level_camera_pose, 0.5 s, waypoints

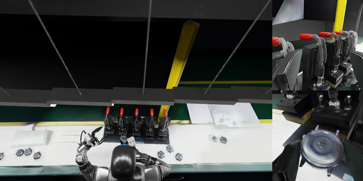R -81 1100 327, -57 30 76, 82 25 52, 50. L -198 929 323, 76 -22 61, 61 -7 -79, 62. Camera 1213, 0 82 57, 100 -1 0
R480775332443530576582525552050 L451732331576478561561493421062

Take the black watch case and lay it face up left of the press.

R473746331425497566537581546040 L457746327580451535537495407067
